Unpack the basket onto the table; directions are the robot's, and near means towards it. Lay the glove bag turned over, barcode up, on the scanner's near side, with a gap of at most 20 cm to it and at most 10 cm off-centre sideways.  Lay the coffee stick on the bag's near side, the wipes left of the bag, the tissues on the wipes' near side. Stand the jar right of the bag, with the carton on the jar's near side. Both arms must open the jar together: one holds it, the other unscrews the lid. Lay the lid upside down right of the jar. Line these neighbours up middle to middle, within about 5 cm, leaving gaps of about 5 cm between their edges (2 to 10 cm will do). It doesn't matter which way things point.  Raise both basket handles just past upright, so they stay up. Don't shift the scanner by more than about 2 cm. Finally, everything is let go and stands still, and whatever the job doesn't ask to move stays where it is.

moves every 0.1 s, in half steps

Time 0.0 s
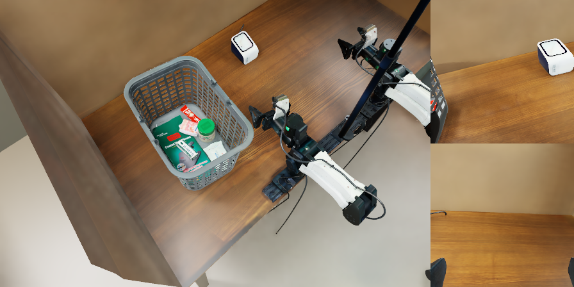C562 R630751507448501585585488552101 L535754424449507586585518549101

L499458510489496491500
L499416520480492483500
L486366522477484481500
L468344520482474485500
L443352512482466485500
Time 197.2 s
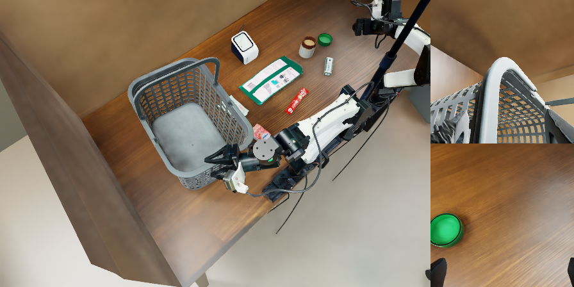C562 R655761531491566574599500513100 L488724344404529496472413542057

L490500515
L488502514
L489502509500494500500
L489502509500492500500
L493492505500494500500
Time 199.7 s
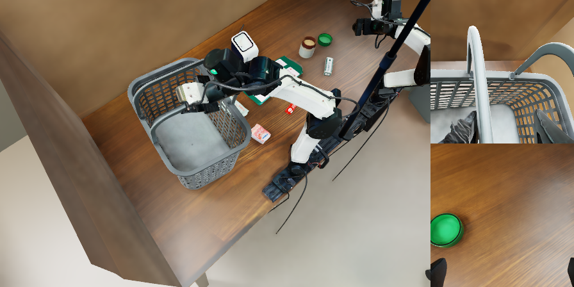C562 R655761531491566574599500513100 L468693378417556498469457585041

L473490519476498498500
L476490516480498499500
L476492516481498497495
L477494515481498497495
L475492521483500499500
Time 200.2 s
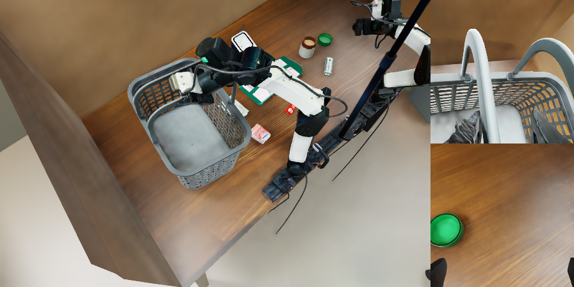C562 R655761531491566574599500513100 L465693383419558494469465589036

L481494510484500500500
L484494507486498501500
L484494507487498500500
L484496510487500500500
L483496511487500500500
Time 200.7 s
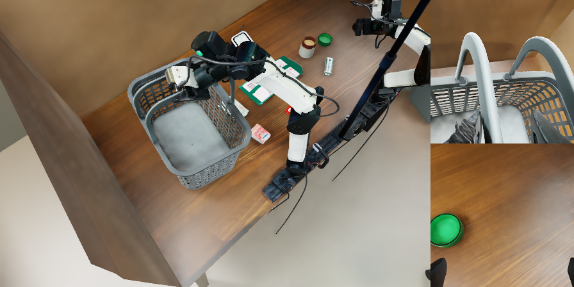C562 R655761531491566574599500513100 L462693386420559493470471591036

L484496510487500500500
L483496511487500500500
L486496507490500499500
L489496501492498501500
L491496498493498502500
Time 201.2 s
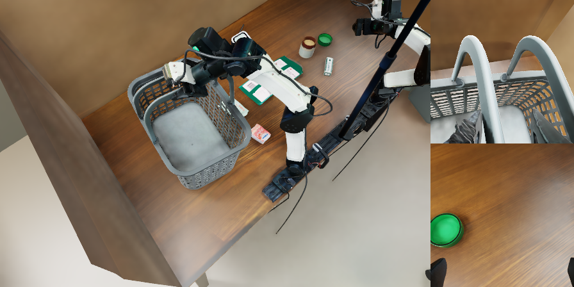C562 R655761531491566574599500513100 L461693389420560492471474592036

L491498498493498502500
L493500499492498501500
L493500499493498499500
L491498498494498500500
L494500498
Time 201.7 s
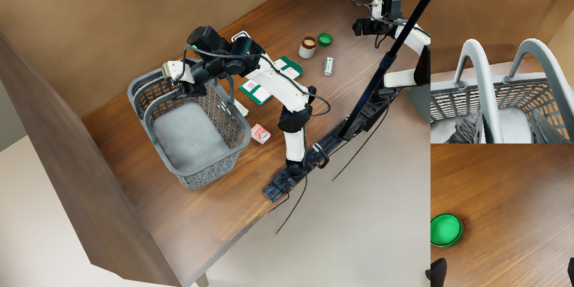C562 R655761531491566574599500513100 L460692388420559489470477593036

hold
hold
hold
hold
L513490500499500510509
L527480499497500519509
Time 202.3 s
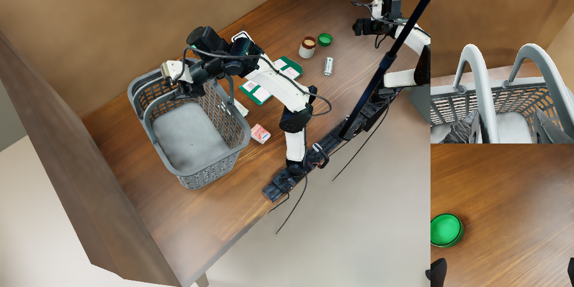C562 R655761531491566574599500513100 L459692388419557489470477593041

L555446512497500529507
L576408522495500540500
L587380503503498547500
L592376478508498546500
L590382455514494543500
